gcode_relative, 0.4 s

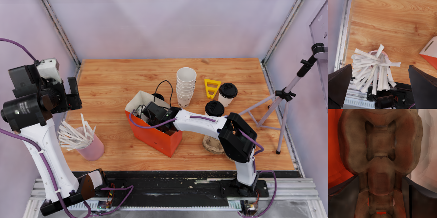R 239 78 60, 25 41 -88, 86 -51 0, 59. L 212 365 370, 70 13 -70, 18 -98 0, 85. Camera -166 22 945, 52 2 -85, 0 -100 -2

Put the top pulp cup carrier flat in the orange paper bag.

T1 G91 G1 X-0.6 Y-0.2 Z-0.7 A0.0 B0.2 C0.0 S52.4
